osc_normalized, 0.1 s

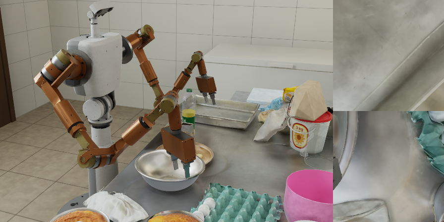R 553 -464 157, 12 5 -99, 76 -65 6, 70. L 427 463 113, 27 1 -96, 64 -75 17, 84. Camera 940 -1676 850, -32 88 -34, 94 35 0

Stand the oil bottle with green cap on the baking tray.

[0.134, -0.008, -0.012, -0.026, 0.038, 0.186, -0.49, 0.000, 0.000, 0.000, 0.000, 0.000, 0.000, -0.99]
